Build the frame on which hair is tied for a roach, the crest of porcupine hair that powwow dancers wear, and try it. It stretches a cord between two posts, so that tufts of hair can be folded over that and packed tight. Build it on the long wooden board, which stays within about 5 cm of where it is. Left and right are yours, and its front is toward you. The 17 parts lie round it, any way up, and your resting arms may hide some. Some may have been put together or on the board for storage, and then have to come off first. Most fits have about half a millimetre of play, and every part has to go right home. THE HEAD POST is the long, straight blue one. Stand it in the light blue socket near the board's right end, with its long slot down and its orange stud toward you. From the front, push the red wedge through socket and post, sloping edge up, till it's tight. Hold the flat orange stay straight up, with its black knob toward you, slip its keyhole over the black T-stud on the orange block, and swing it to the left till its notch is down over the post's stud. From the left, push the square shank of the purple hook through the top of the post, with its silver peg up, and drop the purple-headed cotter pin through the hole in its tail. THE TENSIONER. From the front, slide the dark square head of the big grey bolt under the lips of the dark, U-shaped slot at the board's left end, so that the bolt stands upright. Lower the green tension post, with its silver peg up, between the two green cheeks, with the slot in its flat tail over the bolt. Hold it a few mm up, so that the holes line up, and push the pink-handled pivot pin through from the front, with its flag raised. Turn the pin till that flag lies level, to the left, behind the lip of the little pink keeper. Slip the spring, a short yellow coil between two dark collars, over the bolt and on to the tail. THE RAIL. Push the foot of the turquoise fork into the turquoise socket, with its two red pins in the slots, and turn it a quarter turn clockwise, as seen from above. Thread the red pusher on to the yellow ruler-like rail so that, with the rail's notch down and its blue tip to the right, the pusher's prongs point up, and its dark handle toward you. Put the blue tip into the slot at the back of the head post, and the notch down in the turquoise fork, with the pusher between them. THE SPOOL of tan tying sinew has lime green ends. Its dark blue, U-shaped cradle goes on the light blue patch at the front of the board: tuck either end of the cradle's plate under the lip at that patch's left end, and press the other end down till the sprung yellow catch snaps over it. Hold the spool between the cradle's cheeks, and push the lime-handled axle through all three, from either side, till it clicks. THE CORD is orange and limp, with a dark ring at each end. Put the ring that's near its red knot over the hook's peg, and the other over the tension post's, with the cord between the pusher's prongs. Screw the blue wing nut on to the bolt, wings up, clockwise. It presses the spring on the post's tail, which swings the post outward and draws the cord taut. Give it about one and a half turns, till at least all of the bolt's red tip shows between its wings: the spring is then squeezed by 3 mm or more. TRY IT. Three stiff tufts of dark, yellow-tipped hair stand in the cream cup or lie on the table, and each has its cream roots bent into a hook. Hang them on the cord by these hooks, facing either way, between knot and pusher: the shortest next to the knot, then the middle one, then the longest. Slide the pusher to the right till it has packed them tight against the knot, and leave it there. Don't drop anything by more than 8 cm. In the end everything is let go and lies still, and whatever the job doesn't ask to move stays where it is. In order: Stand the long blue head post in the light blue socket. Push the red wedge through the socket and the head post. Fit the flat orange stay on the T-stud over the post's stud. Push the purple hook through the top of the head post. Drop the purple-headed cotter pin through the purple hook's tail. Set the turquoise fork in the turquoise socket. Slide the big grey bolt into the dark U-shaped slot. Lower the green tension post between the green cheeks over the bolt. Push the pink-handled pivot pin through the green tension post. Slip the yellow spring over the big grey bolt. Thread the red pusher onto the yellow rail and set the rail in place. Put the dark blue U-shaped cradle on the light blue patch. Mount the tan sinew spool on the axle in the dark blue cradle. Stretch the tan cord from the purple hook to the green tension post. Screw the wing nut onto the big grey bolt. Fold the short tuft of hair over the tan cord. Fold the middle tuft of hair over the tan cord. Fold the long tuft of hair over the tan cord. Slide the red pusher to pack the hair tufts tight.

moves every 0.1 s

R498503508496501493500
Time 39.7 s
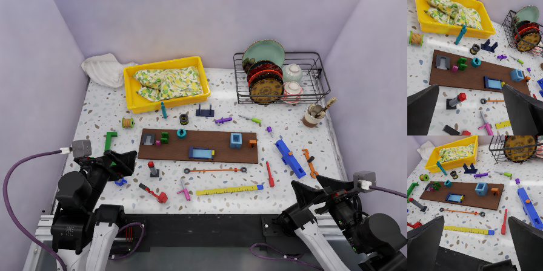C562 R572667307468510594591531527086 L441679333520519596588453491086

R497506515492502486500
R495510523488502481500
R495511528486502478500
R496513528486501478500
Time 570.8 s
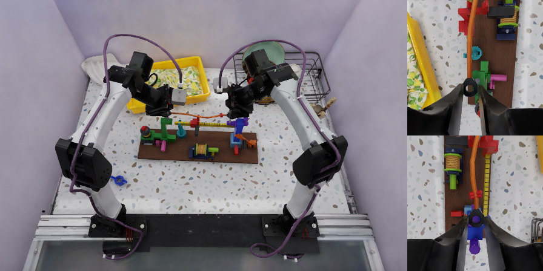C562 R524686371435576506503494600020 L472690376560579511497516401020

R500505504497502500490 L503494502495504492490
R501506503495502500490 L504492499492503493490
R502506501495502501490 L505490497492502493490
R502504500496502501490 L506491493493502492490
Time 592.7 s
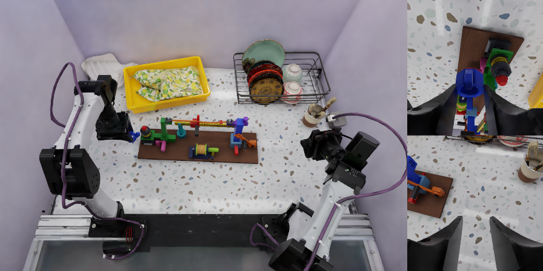C562 R589689348479542588598504521035 L437703362500600497483503599035

R473494483506484504500 L515478526500487500490
R472492483507484504500 L516487528501488500490
R472491483508485504500 L516496528501490499490
R474491482509486504500 L517499533502490499490
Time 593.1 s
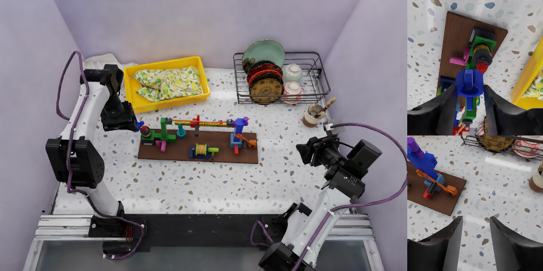C562 R583686343469535589595503532035 L441701370500600498473502596035

R476492484508487504500 L516499531502492499490
R478492485508489503500 L513503524504495499490
R480491487508491503500 L510505518504499499490
R483491487509493502500 L508507513505501499490
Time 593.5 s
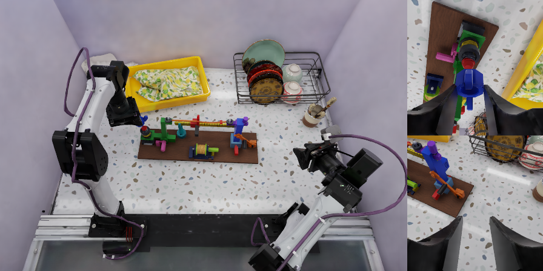C562 R579684340465528589593499537035 L443702376500600499469501595035

R485493490507494502500 L507508509503502499490
R489497494504494503500 L507510504501501500490
R491500497501495504500 L507507502500502500490
R493500498500495504500 L506507500
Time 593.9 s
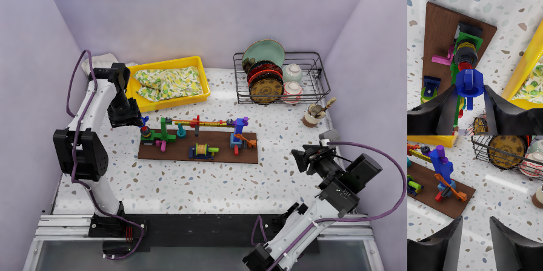C562 R577682338463523590592495539035 L443705377500600500469500595035

R495501499500496504500 L506507498499501500490
R495501499500497504500 L505508497
R497500500500498503500 L505506498499501500490
R497500500500498503500 L505502500
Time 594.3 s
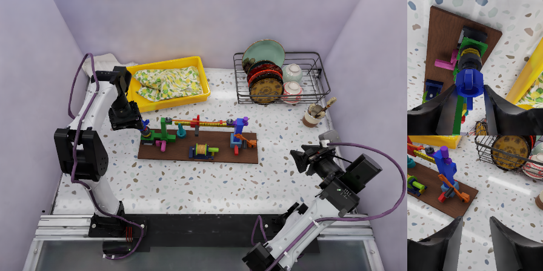C562 R576682337460522589591496541035 L443708376500600497469502595035

L506498502
L506498502
L506498502
L506498502
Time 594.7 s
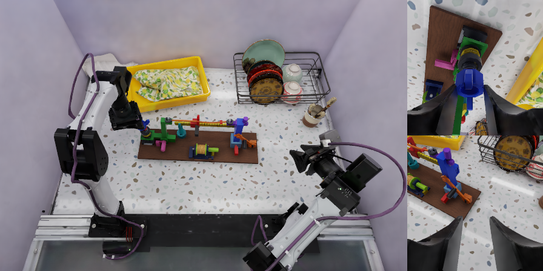C562 R575682337459522588590498543035 L444709376500600498470502595035

L505498502
L503498502
L501498502
L500498502
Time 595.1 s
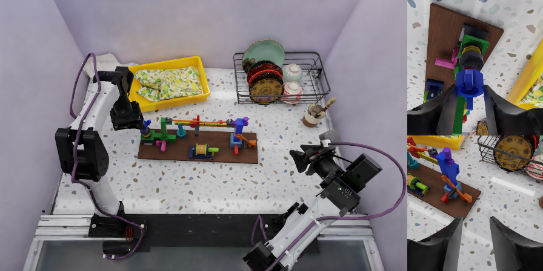C562 R575682337459522588590498543035 L445709376500600498470502595035

L500498502
L500498502
L500498502
L500498502
L500498502
L500498502
hold
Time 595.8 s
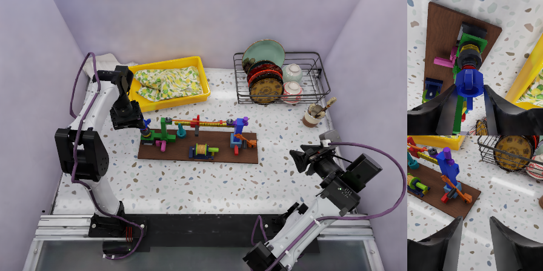C562 R575682337459522589590498543035 L445708376500600499470501595035

hold
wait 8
L500502500501501498490
L500504501502501497490
L500506501501501497490
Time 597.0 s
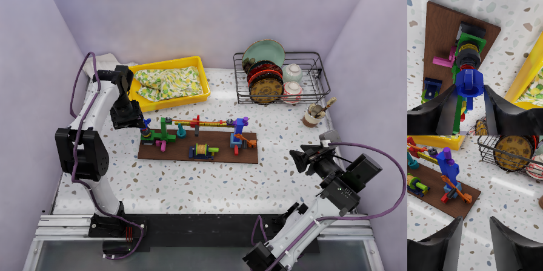C562 R575682337459522589590498543035 L445708377500600499470501595035

L502508500
L501510497
L501512496
L500512496
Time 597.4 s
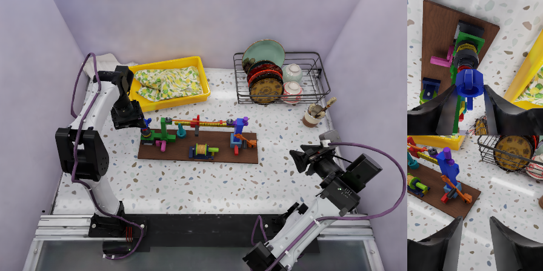C562 R575682337459522589590498543035 L445709377501600500470500595035

L500512496
L499514495
L499516493
L499516494
